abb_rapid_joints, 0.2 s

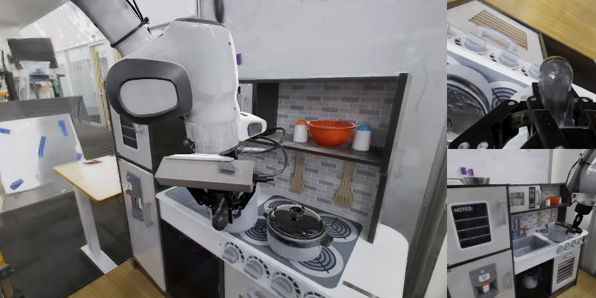R joints -13 13 -12 -134 26 154 -70, 500 -230 102, 21 7 -97, -38 92 -2, 30. Camera 193 -469 360, 76 59 -29, 61 -79 -1
MoveAbsJ [-13.2,13.1,-12.5,-134.5,26.0,154.2,-70.3], vmax, fine, tool0;
g_MoveTo 30.3;

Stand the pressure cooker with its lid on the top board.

MoveAbsJ [-12.4,10.7,-13.7,-135.4,23.3,151.4,-67.4], vmax, fine, tool0;
g_MoveTo 0.0;
